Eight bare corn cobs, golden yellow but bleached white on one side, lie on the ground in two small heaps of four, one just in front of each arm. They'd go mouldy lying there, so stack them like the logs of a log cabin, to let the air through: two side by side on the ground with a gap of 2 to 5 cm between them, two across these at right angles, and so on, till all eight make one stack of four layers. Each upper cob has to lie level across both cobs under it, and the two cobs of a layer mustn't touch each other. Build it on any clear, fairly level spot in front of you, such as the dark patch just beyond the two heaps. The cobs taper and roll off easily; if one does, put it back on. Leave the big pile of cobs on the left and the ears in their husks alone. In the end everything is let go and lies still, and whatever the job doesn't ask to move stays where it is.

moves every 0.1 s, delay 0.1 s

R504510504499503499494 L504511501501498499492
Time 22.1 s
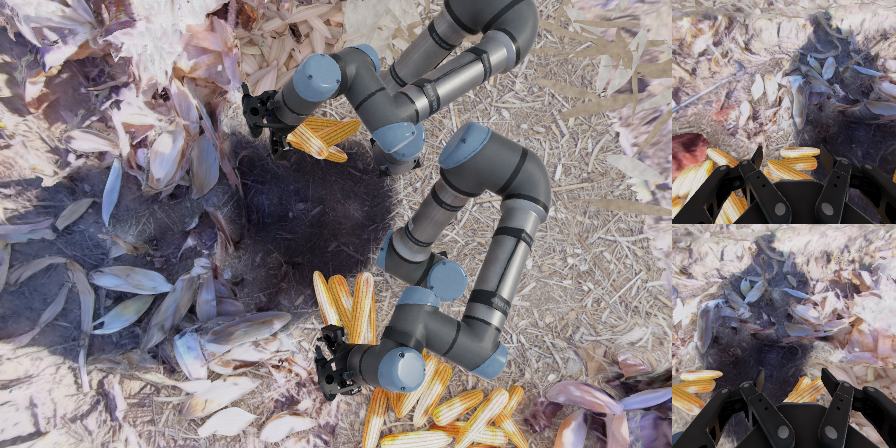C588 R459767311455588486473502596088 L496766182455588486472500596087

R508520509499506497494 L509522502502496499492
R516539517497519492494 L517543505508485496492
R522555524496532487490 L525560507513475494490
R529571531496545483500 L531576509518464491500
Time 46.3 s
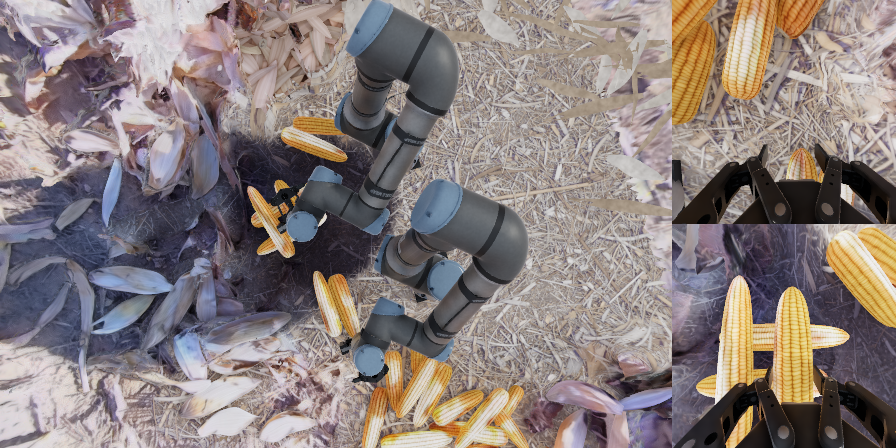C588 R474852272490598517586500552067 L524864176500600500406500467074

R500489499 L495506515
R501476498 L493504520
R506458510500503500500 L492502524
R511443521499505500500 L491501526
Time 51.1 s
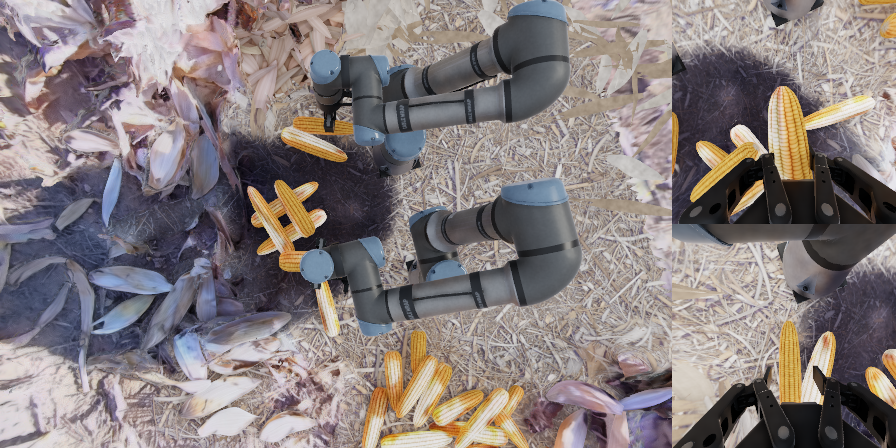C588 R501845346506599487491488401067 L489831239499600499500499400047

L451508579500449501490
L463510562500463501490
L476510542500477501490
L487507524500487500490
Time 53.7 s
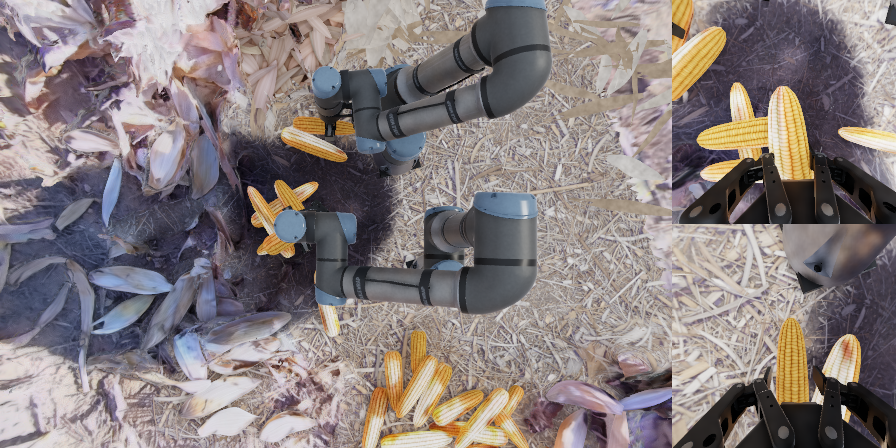C588 R502864343505599488492489401067 L476840259500600500543500410050

R502511499500499500460 L501501500500500499524
R502509499500499500460 L501501500500500499507
R501505500500499500460 L501489500
R501501500 L500478500
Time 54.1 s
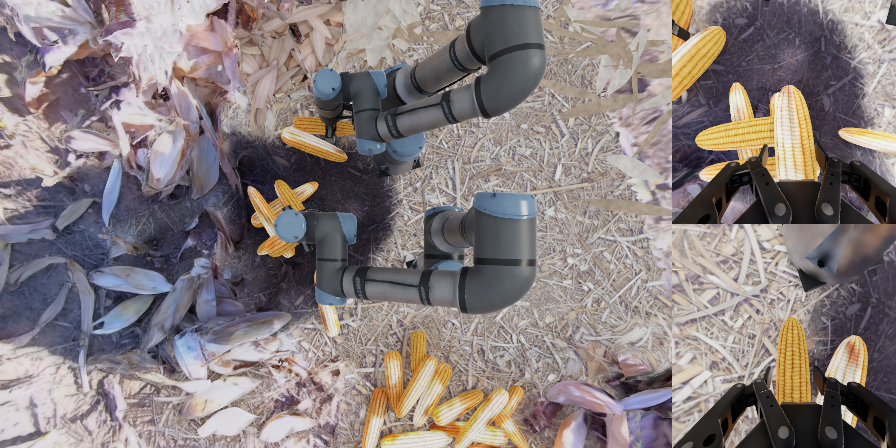C588 R502866343505599488492489401059 L477840259501600500544500410074

R501497501500499500460 L504461490
R501495501500500500460 L508447480500499501500
R500492501500500500460 L517457458500484504500
R499490500500500500460 L526470438499469507500
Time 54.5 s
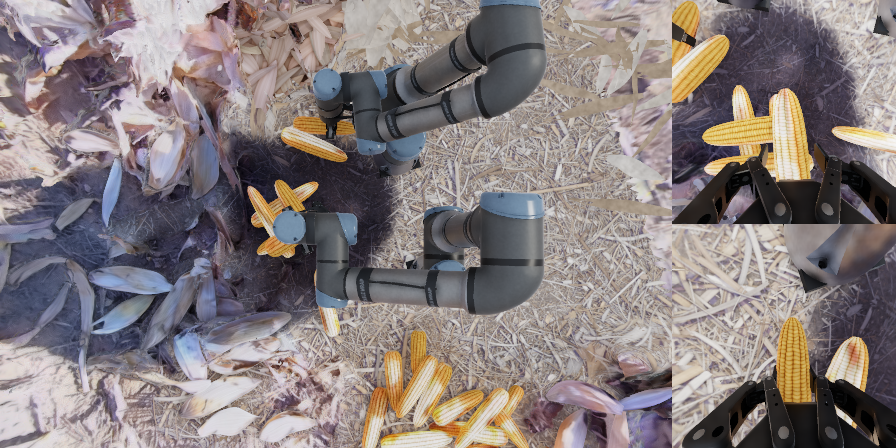C588 R502866343506599488492489401047 L478832256501600500545500411074

R500481500 L532489424500453510500
R500472500 L537505415500443512500
R496456493501499500490 L539515411502436514500
R492443485501497500490 L540520410503433515500
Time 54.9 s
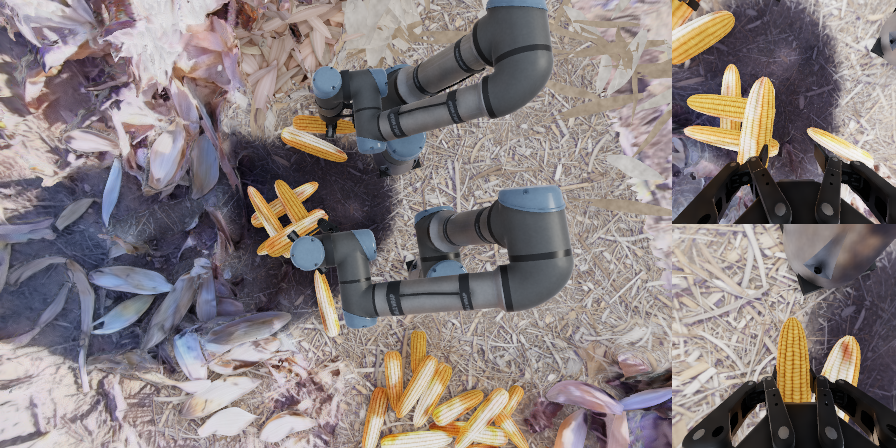C588 R502861343506599488492489401047 L486829237493600499576505435074

R483439467503491499490 L540524410505432515500
R475439451504486498490 L540525410507431516500
R468445437506481497490 L537527415508438515500
R463452427506477496490 L533528421508445514500
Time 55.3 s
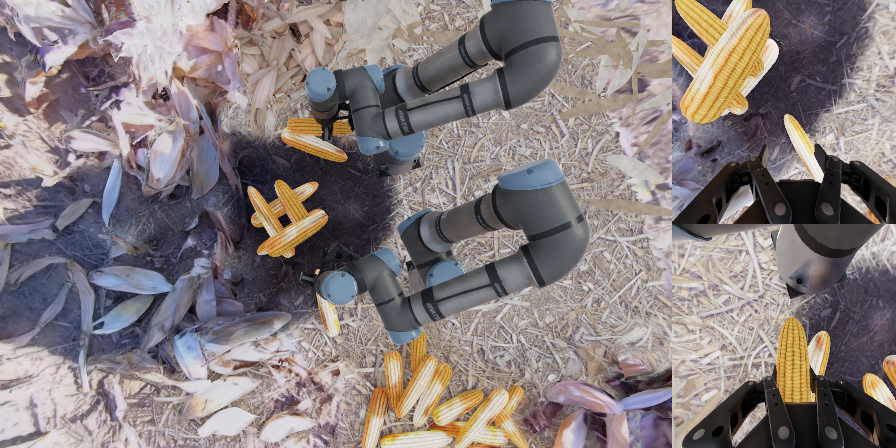C588 R497847335508599491500491400047 L495835215482598496598518486074

R460457420507475496490 L524529438506461510500
R458461417507474495490 L517529452504475507500
R457463414507474495490 L510522470502486504500
R456465414506474494490 L505515482501493502500
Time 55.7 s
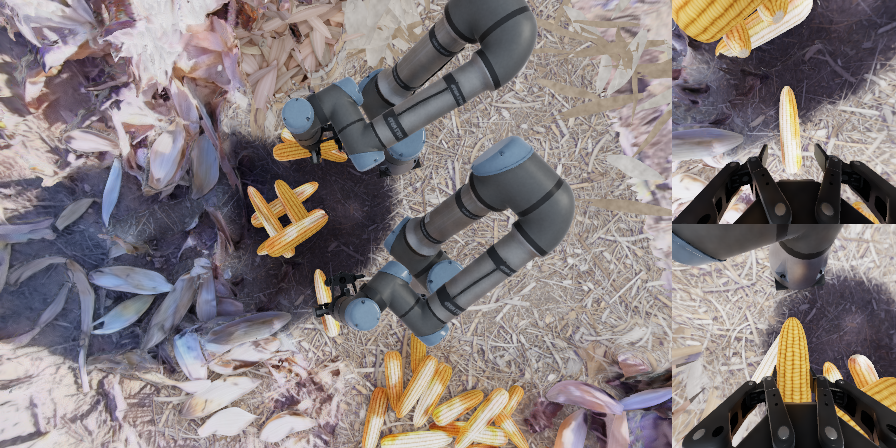C588 R487836316512599499521496402047 L501842201475597495595525518074

R456467413506474493490 L502508490500497501500
R456468413506473493490 L501504495
R458480418505476493490 L500502497
R461490423504480494490
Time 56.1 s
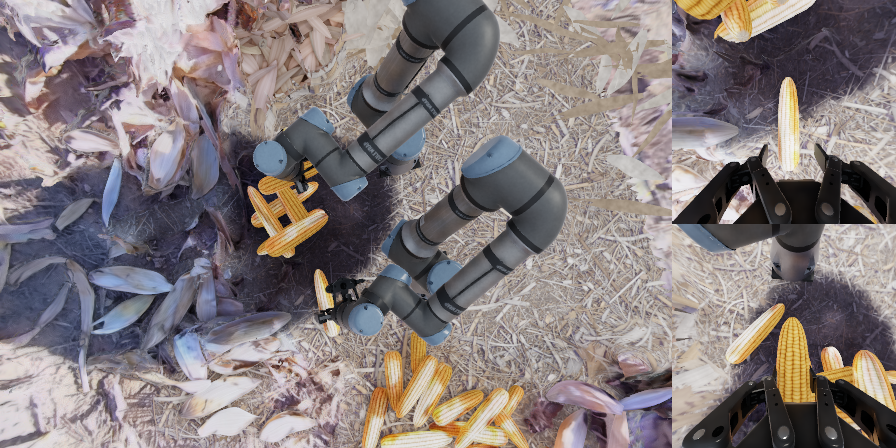C588 R476828296517598507541499409047 L501844199475597494594526521074

R471506442503486496490
R480518459502491497490
R488518475501495499490
R493514486
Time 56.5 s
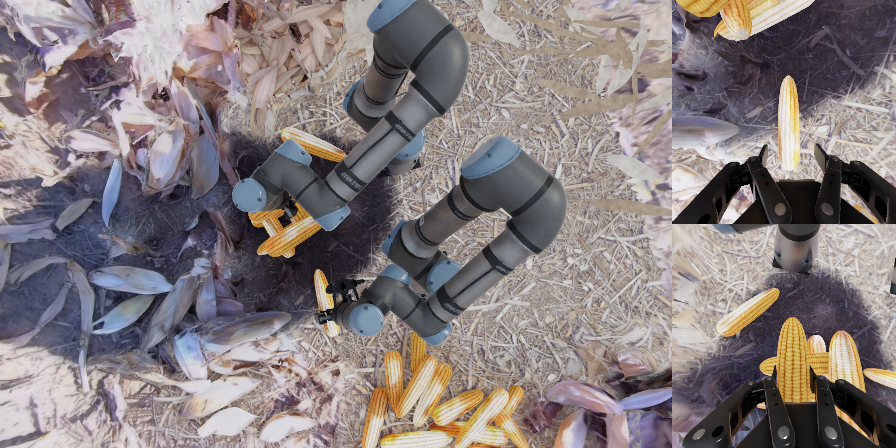C588 R469830283520597512551500414047 L501844198475597494594526521074

R497509493
R498504497
R500503499
R500502500
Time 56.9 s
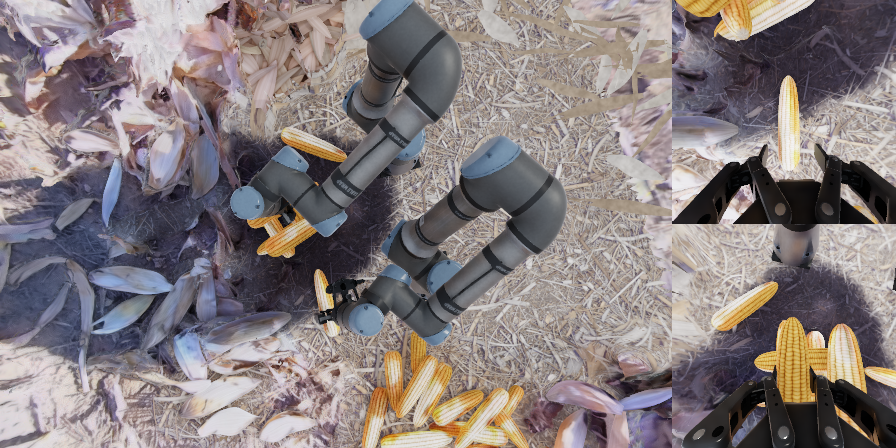C588 R468832281520597512552500414047 L501844198475597494594526521074

hold
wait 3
R502505498 L498508500
R504511496 L495517499
R504516495 L492528499
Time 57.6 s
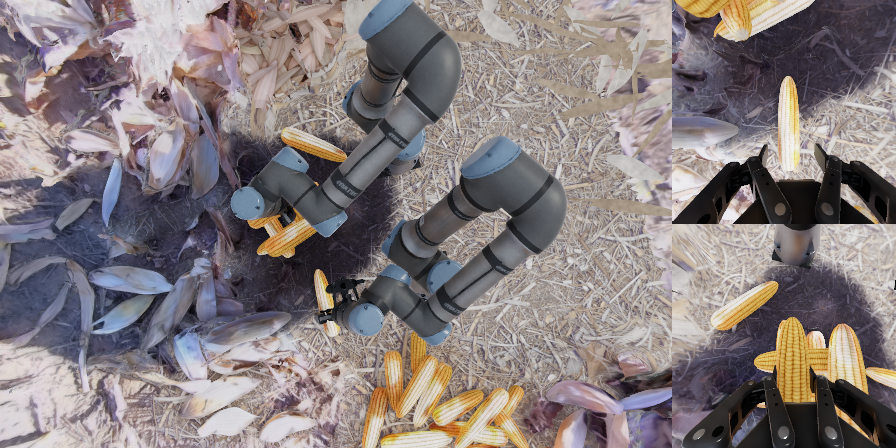C588 R468833281520597512552500415047 L501845198474596494594526521074

R504520494 L491537499
R503519495 L491538499
R502518497 L492536499
R501514498 L493531499
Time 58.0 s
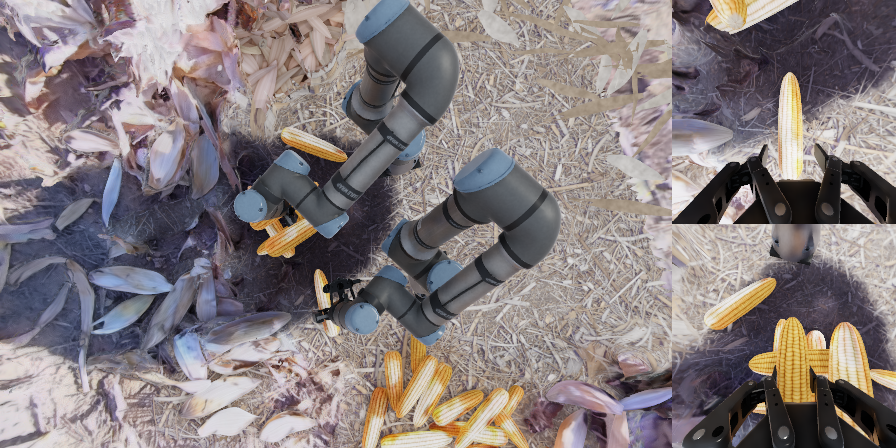C588 R469837279519597512552500415047 L498853198474596494594526521074

R501510499 L494526499
R500507499 L496521500
R500504499 L497518500
R500503499499500500518 L497516500
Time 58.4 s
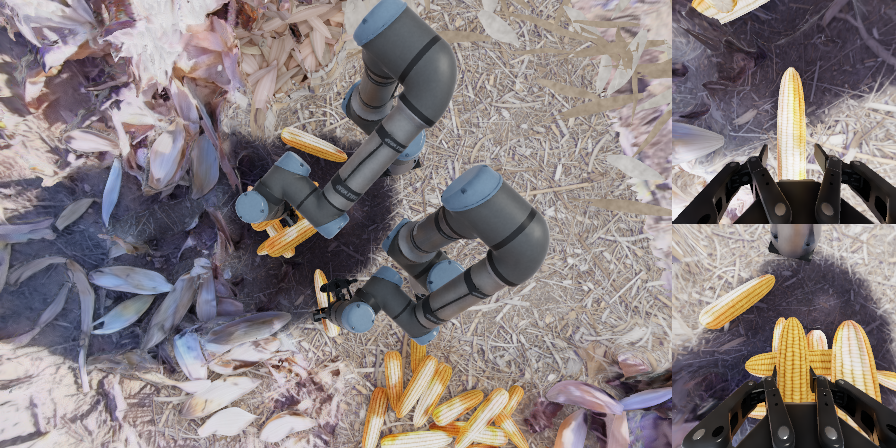C588 R469839279519597512552500415047 L497859198474596494594526521074

R500502500499500500518 L498515500
R500501500500500500518 L498514500
R501501500500500500518 L498513500
R501500501500500500518 L498511500501499499460
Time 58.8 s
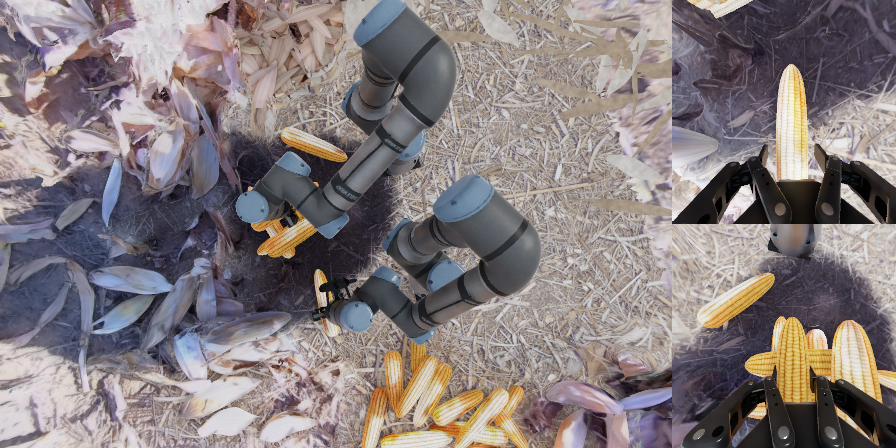C588 R469840279519597511552500415059 L496862197474596494594526521074

R500500500500500500505 L499509500501499499460
R499487499 L500506500501500499460
R497474498 L500503500
R502456511500502501500 L500499500500500500460
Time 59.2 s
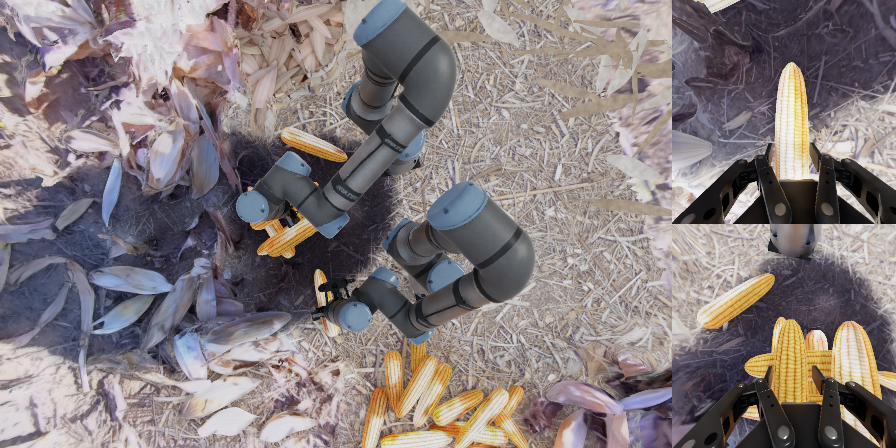C588 R469839279520597512552500415064 L496864198475597495594525521045

R508443524500504502500 L501496500500500500460
R520451548501517506518 L501493500500500500460
R531464569501530509518 L501491499500500500460
R540481584501542512518 L500481499
